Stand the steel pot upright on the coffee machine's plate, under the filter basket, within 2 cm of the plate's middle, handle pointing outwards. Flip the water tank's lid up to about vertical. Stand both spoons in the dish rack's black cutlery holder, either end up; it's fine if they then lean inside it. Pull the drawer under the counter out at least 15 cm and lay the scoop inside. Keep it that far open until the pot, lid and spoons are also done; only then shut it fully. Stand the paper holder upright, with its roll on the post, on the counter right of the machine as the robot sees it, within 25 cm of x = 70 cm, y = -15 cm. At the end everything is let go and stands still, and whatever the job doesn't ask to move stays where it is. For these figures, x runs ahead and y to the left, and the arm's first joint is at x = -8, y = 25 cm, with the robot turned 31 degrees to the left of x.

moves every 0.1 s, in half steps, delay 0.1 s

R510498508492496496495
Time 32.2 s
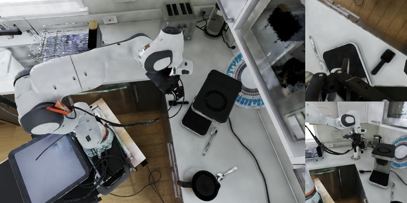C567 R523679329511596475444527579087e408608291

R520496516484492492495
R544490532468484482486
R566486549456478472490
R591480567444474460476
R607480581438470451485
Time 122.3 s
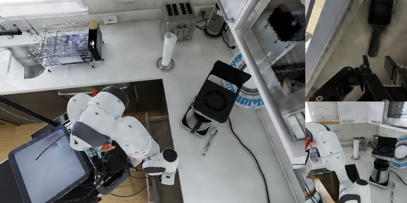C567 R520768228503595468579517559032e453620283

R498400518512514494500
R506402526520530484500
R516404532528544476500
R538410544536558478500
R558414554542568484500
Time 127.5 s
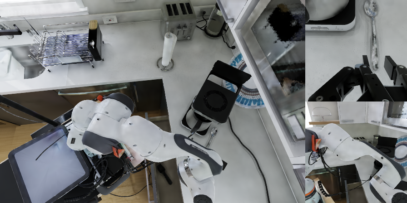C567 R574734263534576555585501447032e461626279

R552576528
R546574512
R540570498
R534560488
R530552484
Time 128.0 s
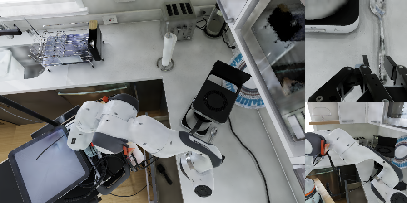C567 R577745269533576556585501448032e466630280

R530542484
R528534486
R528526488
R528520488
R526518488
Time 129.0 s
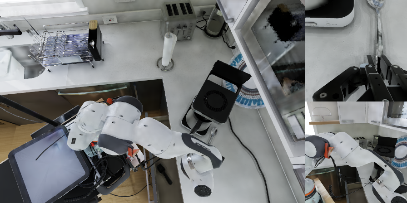C567 R580750268534576555585500447013e469634279

R504518496500500500492
R496518500
R492518502
R490518502
R490518502
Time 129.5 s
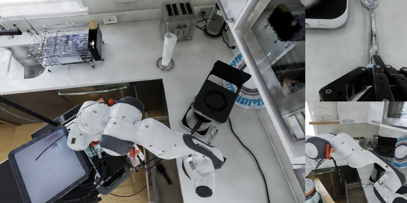C567 R582750267535576555585499447000e470635279

R490518502
R490518502
R490518502
R490518502
R490516502
R490516502
R490518502
R490518502
R490518502
R490518502
R490516502
R490508502500498504514
R490498502500498504512
R490480502500498504528
R488464502500498504518
R486440496502500502521
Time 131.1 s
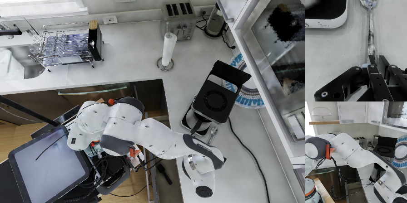C567 R582750267536576555585499447018e470635279

R482416492506500502511
R466404472508500504500
R450400456508500504500
R444418452502498506500
R444436458496498508500
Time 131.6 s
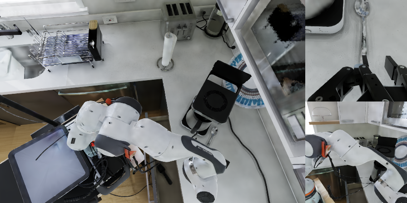C567 R582740262538574556584497446034e467632278

R452456482496496510500
R460470502498496510500
R464478512500498510500
R466480512502498508500
R466480514502498508500
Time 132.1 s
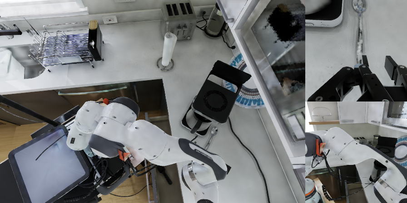C567 R580736257537576554585496447034e464630277

R468480512502498508500
R472480510500500506500
R478482506
R486490506
R492496504
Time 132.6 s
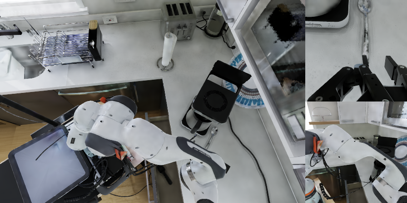C567 R577734258535576554585499447034e463628277

hold
R504506498
R506506496
R508506496
R508504496
R508504496
R508504496
R508504496
R508504496
R508504496
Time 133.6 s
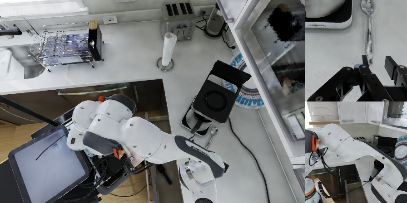C567 R575733259534576555585500447034e461627278

R508502496
R506500496
R504500498
hold
hold
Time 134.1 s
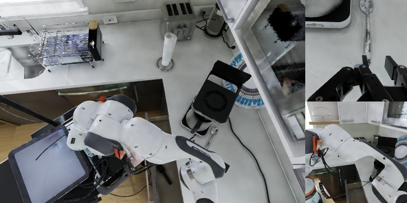C567 R576733258534577554585499447034e462627278

hold
R506510512
R512522524
R520538540
R528550552502502500500
R530556556
R530560550
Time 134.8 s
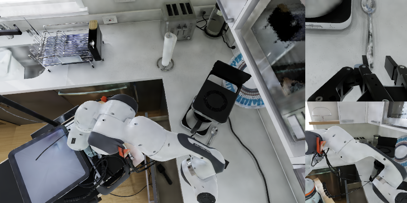C567 R578738263533577554585500448034e464629279

R522556534
R516552518
R512542506
R510534502502502496500
R510524502502502494500
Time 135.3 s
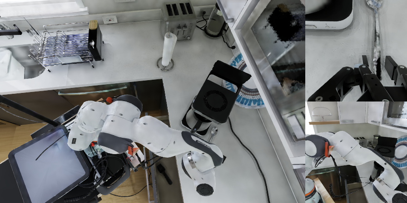C567 R580749268533578554585501447034e469633280

R510518504502502494500
R510508504504502494500
R508506506
R506506504
R504506504
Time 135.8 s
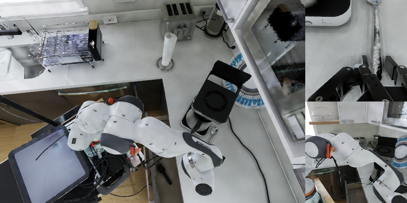C567 R580751268533578553585500447034e470635280

R504506504502502496466
R504506504502502496466
R502506504502500498469
R498506504502500500480
R496506504502500500486
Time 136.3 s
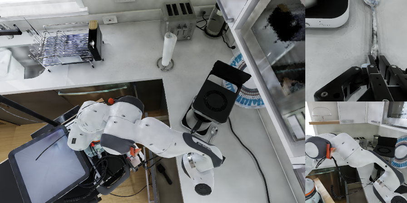C567 R581751268535577554584499446014e470635280

R496506504500500500486
R496506504500500502486
R496506504
R496506502
R496506502
R496506502
R496506502
R496506502
R496506502
R496506504
R496506502
R496506502
R496506502
R496506502
R496488504
R496468502
R494444502
R492420500
R474388484504508496490
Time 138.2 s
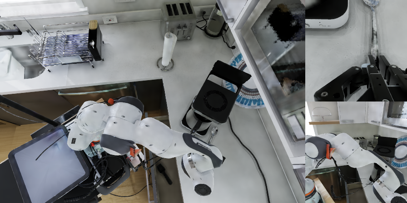C567 R582751268536576554584499446014e470635279

R454364468508516494490
R416334443514526488490
R389310425520536480490
R361294425522536476490
R341288433520530472490
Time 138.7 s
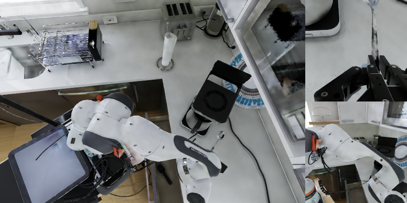C567 R577730257549571551576495435014e457624279

R316298470512500472490
R300312506502472474490
R292344552490436476490
R289372580480414478490
R299402602474396478490
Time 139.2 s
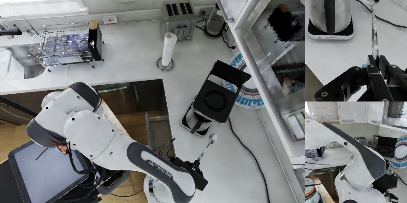C567 R548699249554562557580483442014e429610282

R309426612472386476490
R319442618472380472490
R325452620476378470490
R329456627482378468490
R331456631486378466490
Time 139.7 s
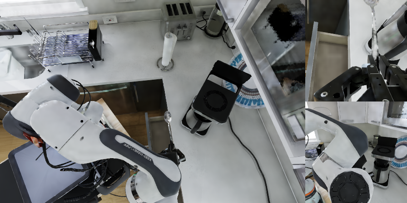C567 R518688269516566573592462513014e413608287

R333454641492380468490
R333454649494382470490
R337454659496386474490
R341456665496390478490
R347458673494396484490
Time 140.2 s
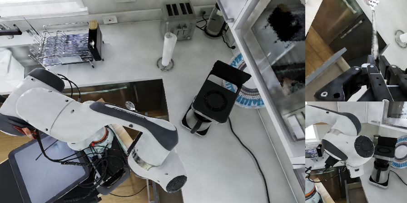C567 R493681298475568568548448570014e402608291

R354460675490400486490
R361462673490404484490
R365462669492406480490
R369458665500408476490
R373452665506408472490
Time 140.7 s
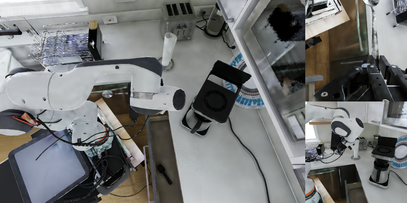C567 R470675335447574540491448585014e392610292

R379444663518408472490
R385440661526408470490
R393438661536408472490
R399438661544408476490
R401442661548404480490
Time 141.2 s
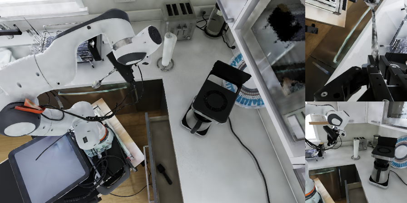C567 R447667369443581517437444553014e390611290

R403444663550402482490
R401452663552398484490
R399454663554396484490
R395460659556396484490
R393462657558394487490
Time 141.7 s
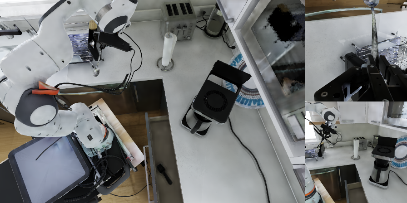C567 R427661396445583509417446492014e397609293

R391464653562396491490
R391468651566396495490
R393474647570396501490
R393478647572396507490
R401480635566404515490
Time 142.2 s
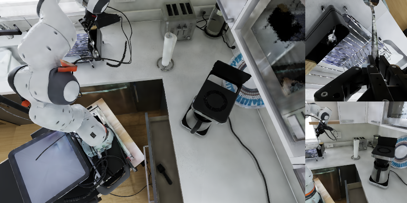C567 R401657427443582506449471419014e410609307

R409482627560412521490
R433482601546432520490
R451484580536450518490
R476482552522470512490
R490480530512486504490
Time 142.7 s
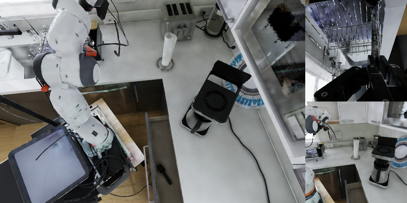C567 R385658445431573502496498400014e421614325

R498478514506494500490
R500478504504498496490
R500480498
R500484496
R502488494
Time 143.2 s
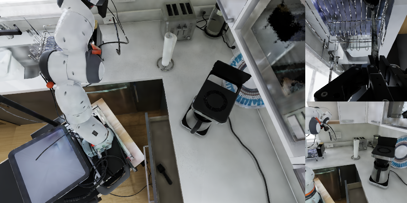C567 R383656449429570502500502400014e423616329

R506496492
R508500492
R508504492
R506502494
R502502494
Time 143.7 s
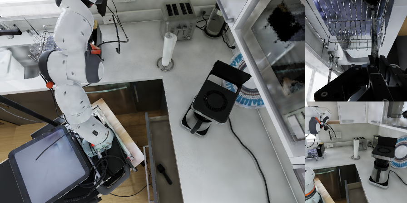C567 R384655449430571502500503400014e423616329

hold
hold
hold
hold
hold
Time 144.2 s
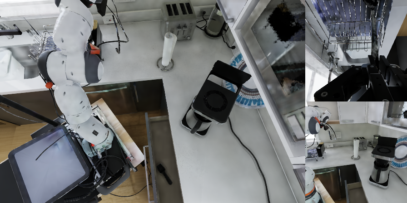C567 R384655448431572502500502400014e423616328

hold
hold
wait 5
R506506504
R510514506
R514522508
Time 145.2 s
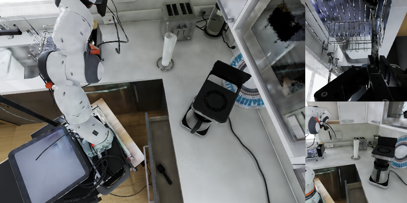C567 R384655448431572501500502400014e423616328

R514530510
R512538512
R510544514
R508552514
R508556514
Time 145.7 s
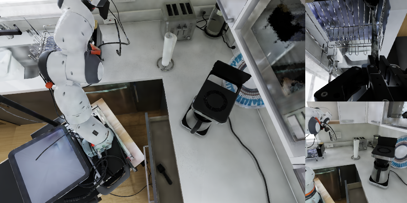C567 R386660447431572501499500400014e423616328

R508564514
R510570514
R510578514
R510582514
R508586514
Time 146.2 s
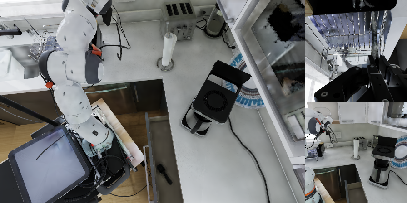C567 R387672448431573501499500400014e423616328

R508588514
R506582514
R506576514
R506562514504498502490
R504552512506498502490
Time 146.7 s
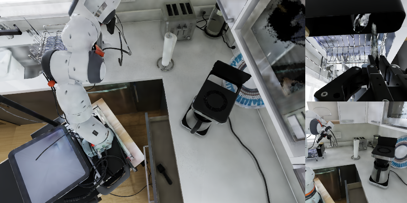C567 R389686448431573501499500400014e425617330

R504540514506498502490
R502534514506498502490
R500522514
R498514514
R498508514
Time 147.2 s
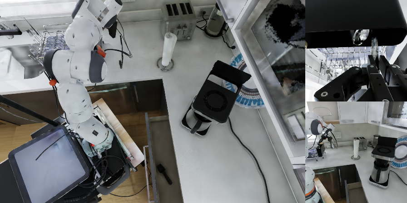C567 R390693448431572501499500400014e426618331

R498504514
R496502512504498502522
R496502510502498502522
R496502508500498502522
R498500508500500502520
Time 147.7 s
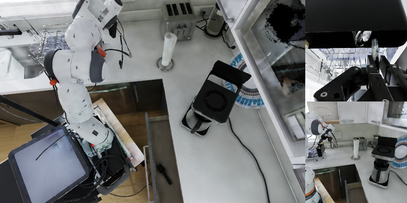C567 R390694449431572502500502400016e426618331

R500498506500500502511
R500494504
R500494502
R500494498
R498496496
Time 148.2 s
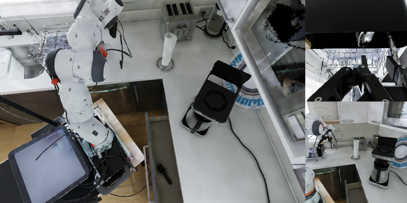C567 R390694450430572502500503400036e427619332

R500500496
R500500496
R500500496
R500500496
R500500496
R500500496
R500500496
R500500496
R500500496
R500500496
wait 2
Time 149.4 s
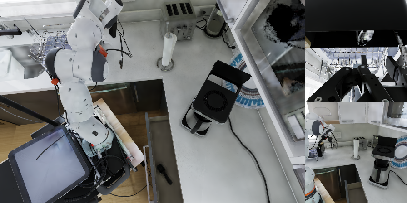C567 R389694450430572502500503400036e427619332

hold
R502484498
R502468498
R502442498
R502422500
R514410498506510496500
R524406498510520494500
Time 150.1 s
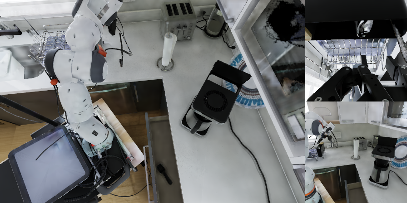C567 R390687450430572502500502400036e426618330

R544410492514536492500
R556414488518548492500
R596426485512560484500
R628438479502566478500
R656450475490568474500
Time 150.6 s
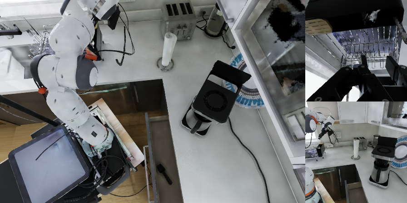C567 R400671450437575520478508403036e420612320

R674458478480568474500
R684468482472566476500
R686472490466562482500
R686474494464560488500
R686474500464558494500
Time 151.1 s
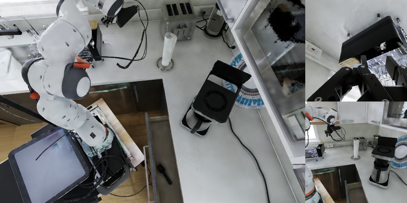C567 R434663444462588529441501419036e418610313

R688482506466560498500
R690486510470562498500
R692494512476564498500
R692498514478566498500
R690502512482568496500
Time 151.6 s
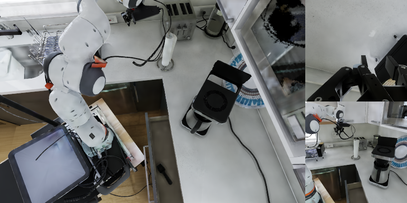C567 R470660440478595523414492451036e430614320

R690504512486570494500
R688510514488570492500
R686512512488570490500
R664514513490562490500
R642516519492554490500
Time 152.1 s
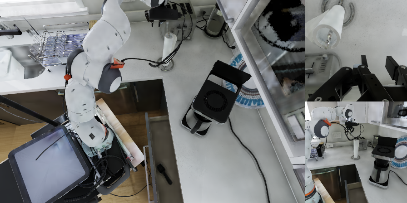C567 R506661437494598519400494495036e442623329

R602514525496540492500
R572512527496530492500
R540508526498518494500
R520504524500508496500
R506502522
